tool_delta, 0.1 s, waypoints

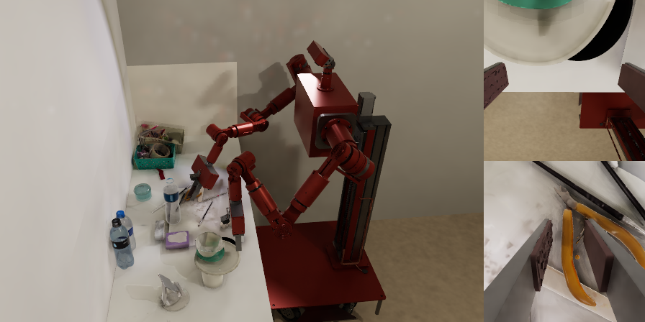R -225 1238 1533, -47 86 -22, -41 0 91, 26. L -17 1125 1152, 3 100 0, -11 0 99, 94. Camera 1260, 0 56 83, 100 0 0

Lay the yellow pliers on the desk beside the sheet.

R498500504500500500499 L500500500
